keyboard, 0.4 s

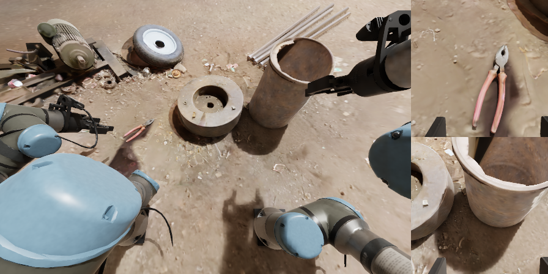R 325 331 295, -2 88 47, 100 1 1, 87. L -461 565 338, 30 85 43, 86 -5 -50, 88. Camera 747, -2 90 43, 100 2 0

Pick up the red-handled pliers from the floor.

L> d8 f68 s15 i6 e9 l1
